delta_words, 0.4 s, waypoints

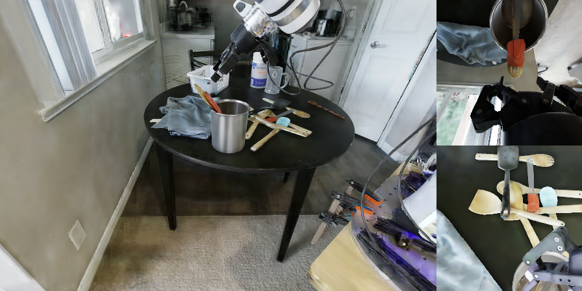R -10 185 684, -63 77 9, -5 7 -100, 88. Camera 456, 1 55 83, 100 -2 0

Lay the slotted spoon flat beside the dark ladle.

R left 15 up 4 away 13 tipleft 2 close 1
